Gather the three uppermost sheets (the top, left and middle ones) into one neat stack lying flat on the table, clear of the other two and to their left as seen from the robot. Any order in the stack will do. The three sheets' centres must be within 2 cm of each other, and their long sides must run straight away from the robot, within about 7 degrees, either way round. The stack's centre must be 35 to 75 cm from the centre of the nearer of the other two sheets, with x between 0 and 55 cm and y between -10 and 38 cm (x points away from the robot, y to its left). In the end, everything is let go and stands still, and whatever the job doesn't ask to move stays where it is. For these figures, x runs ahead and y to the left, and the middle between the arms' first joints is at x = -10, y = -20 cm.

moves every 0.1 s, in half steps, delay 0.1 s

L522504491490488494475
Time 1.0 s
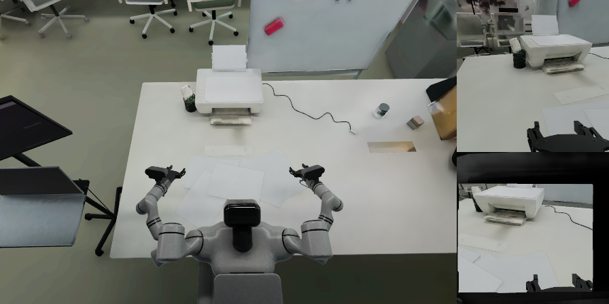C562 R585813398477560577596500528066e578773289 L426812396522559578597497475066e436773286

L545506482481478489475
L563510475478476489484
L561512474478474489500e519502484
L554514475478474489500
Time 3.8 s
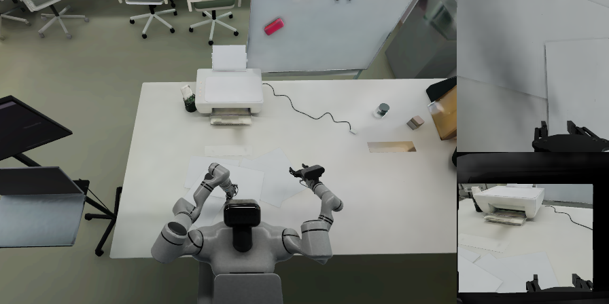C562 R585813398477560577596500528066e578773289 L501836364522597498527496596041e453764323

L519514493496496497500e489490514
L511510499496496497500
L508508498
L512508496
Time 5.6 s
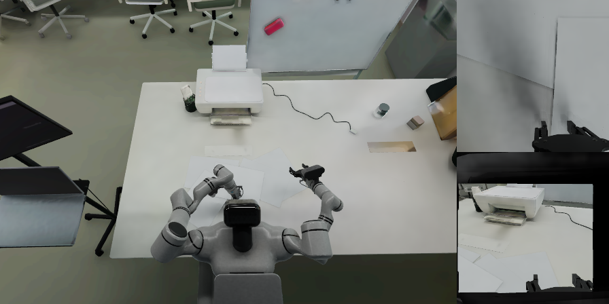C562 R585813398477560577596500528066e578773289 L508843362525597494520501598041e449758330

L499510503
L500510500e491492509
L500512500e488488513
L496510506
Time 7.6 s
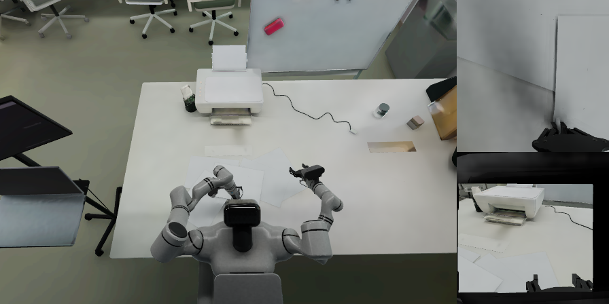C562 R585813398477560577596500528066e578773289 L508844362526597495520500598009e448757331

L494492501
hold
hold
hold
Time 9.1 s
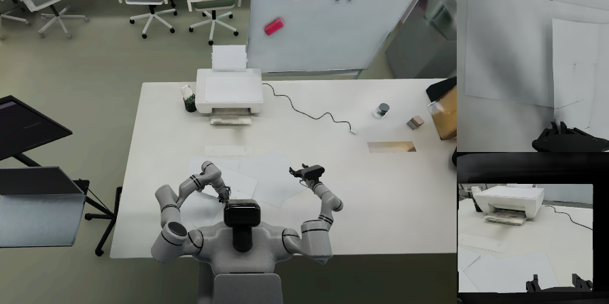C562 R585813398477560577596500528066e578773289 L488835358520597489543501590009e433753332

L447496489500514504493
L438496484499522503493
L444500488499514503493
L447500489500512504493
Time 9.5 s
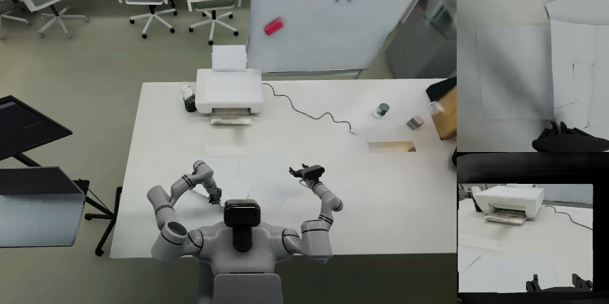C562 R585813398477560577596500528066e578773289 L479834356517598487553502585009e426752330

L437502483500520504493
L447502489500514504493
L447502489497514504493
L438500484499520503493
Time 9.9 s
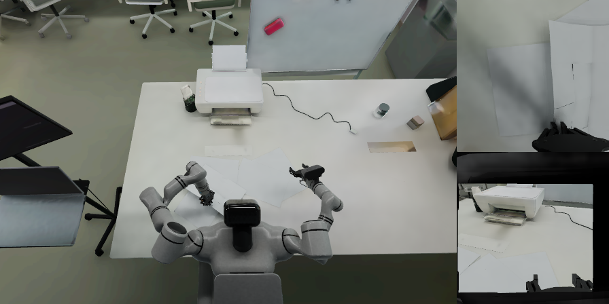C562 R585813398477560577596500528066e578773289 L468834353513598485562504578009e420750328

L446502487500512504493
L447502484498514505493
L437502483499520503493
L447502489499514503493
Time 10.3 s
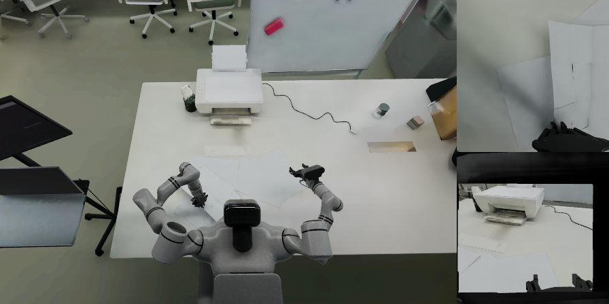C562 R585813398477560577596500528066e578773289 L457834351509598483572505569009e414748326

L447502489500514504493
L438500484500520504493
L446502487500512504493
L447502489499512503493
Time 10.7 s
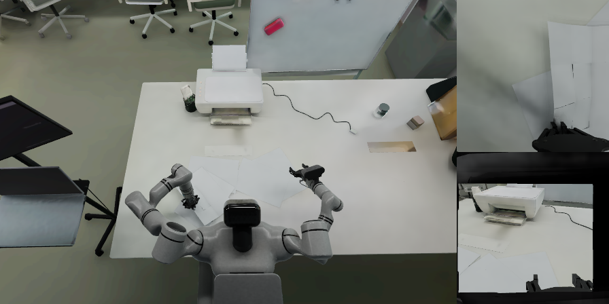C562 R585813398477560577596500528066e578773289 L445834348504598483580508559009e408745322

L439502486499520503493
L447502489498514505493e483496480
L449500488499514503493e483498480
L439502486499520503493
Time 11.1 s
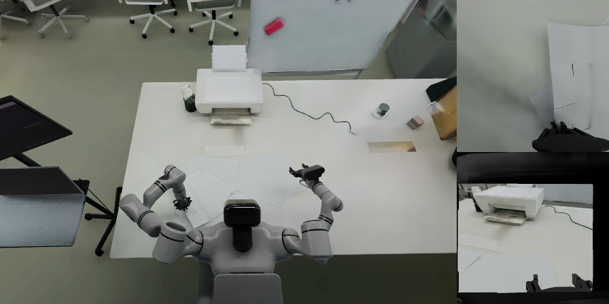C562 R585813398477560577596500528066e578773289 L435834346500598482588509547009e404743318

L447502489500512504493
L448502491500514504493
L437502487500520504493
L447500489500512504493
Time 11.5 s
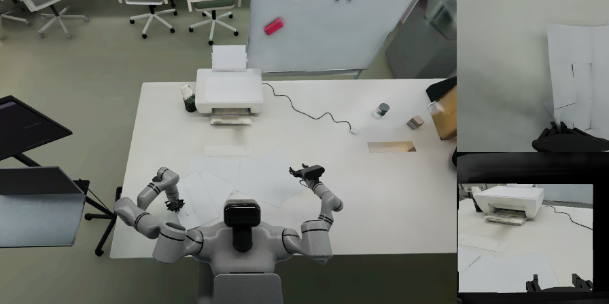C562 R585813398477560577596500528066e578773289 L424834344496598482592511537008e400741315

L447500489499514503493
L436502490499520503493
L447502489500512504493
L448500491500514504493
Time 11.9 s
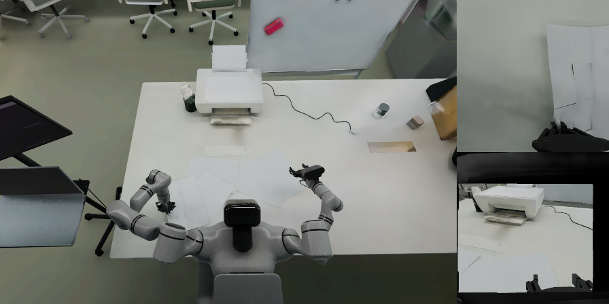C562 R585813398477560577596500528066e578773289 L412834341491598483596513526008e396737310

L436500490499522503493
L445500490500512504493
L447502489500512504493
L437502491499520503493
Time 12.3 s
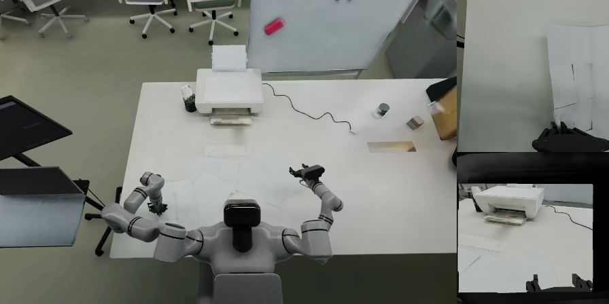C562 R585813398477560577596500528066e578773289 L402834340487598485598515512008e393735306

L446500491500512504493
L449504492499508503493e495500480
L437508491498510501493e495502478
L448506491
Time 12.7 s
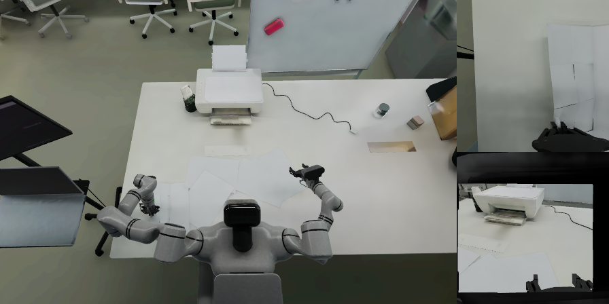C562 R585813398477560577596500528066e578773289 L389835339484598485599517502008e392733303

L452512493
L442520496
L454516494
L462518497
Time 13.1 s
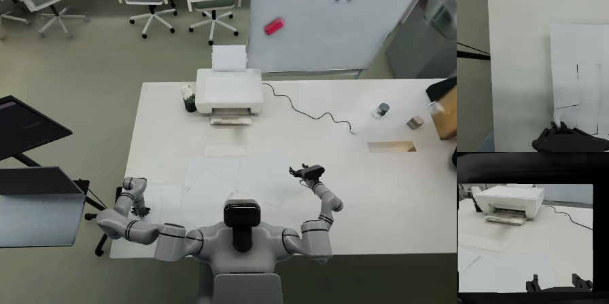C562 R585813398477560577596500528066e578773289 L379837338483597485598517503008e391734302

L459524498
L459522498
L483514502
L487512502
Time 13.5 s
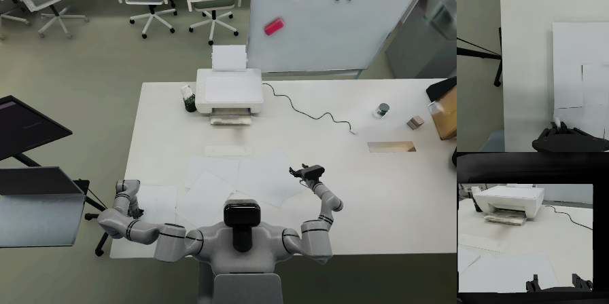C562 R585813398477560577596500528066e578773289 L371841337483597485598517503008e392735303

L483514502
L480514501
L487512505
L490510503
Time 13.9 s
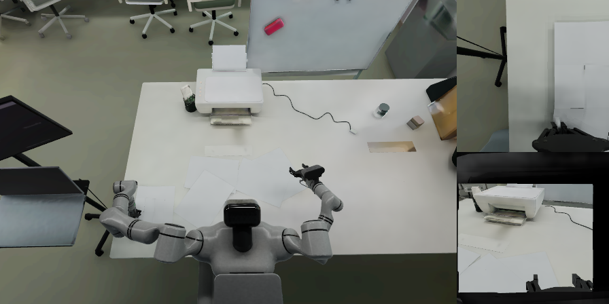C562 R585813398477560577596500528066e578773289 L367843337483597485598517503008e393737304

L492508502
L492508502
L490508503
L492508502
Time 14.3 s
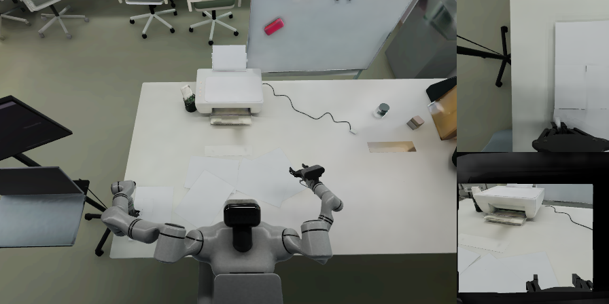C562 R585813398477560577596500528066e578773289 L364845337483597485598517503008e394738305

L496506502502502499533
L501504502502502499533
L502502499500500500525
L500500500500500500506
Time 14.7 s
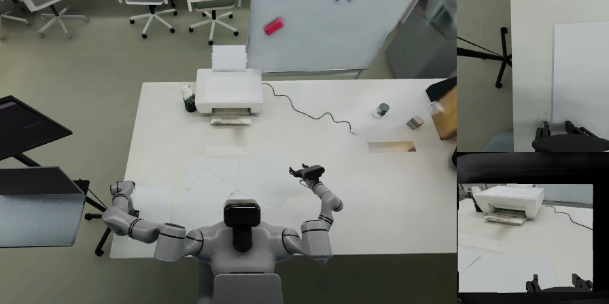C562 R585813398477560577596500528066e578773289 L364845337484598486599517503037e394738305

hold
hold
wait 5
L505474502
L512448505500502500500
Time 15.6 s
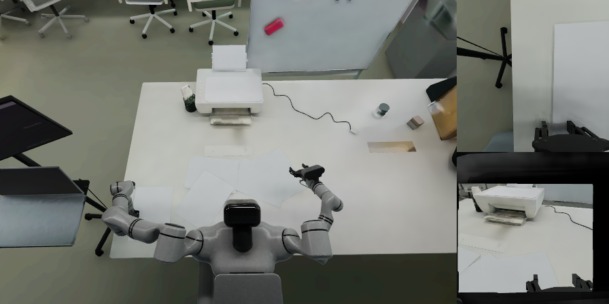C562 R585813398477560577596500528066e578773289 L365844337484598486599516502040e393736305

L525444514502510499500
L543454518503514496500
L556470526502516495500
L557482527500514496500
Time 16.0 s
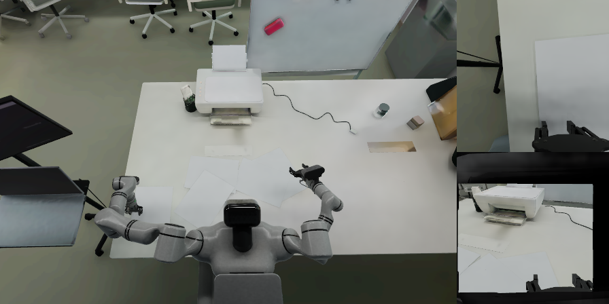C562 R585813398477560577596500528066e578773289 L372835341485598488599514495040e391732302

L539492520501510497500
L541496519501510497500
L553498525500512496500
L545500522502512495500
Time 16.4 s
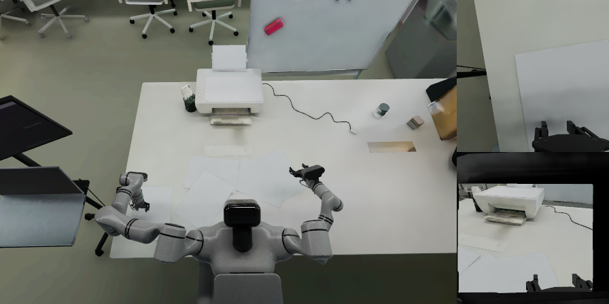C562 R585813398477560577596500528066e578773289 L382833346487599490598512487040e391731304

L544502520503512496500
L555502524501512497500
L547502521501510497500
L545504522503512496500e514518513
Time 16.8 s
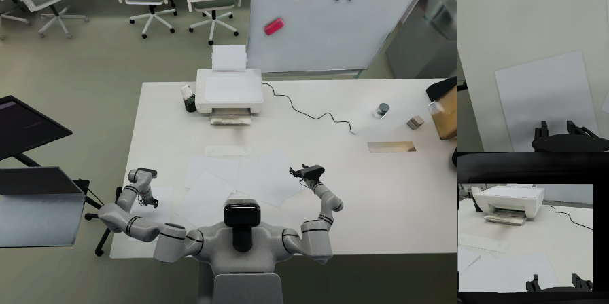C562 R585813398477560577596500528066e578773289 L392833351489599493597509479040e393733307

L553506525502514495500
L549506522500510496500
L547506521501510497500
L556510526502514495500
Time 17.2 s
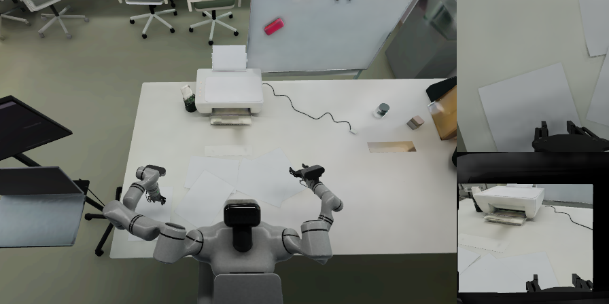C562 R585813398477560577596500528066e578773289 L401834356491599495595507471040e395736311

L547508521502512495500
L545508522501510497500
L554512526501514497500
L548510523502510495500
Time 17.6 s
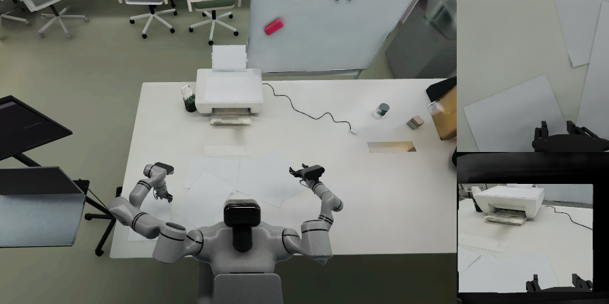C562 R585813398477560577596500528066e578773289 L411836361493600496593505463040e399738315

L547510521503510496500
L556514526503514496500
L549512522502512495500
L539514520500510496500
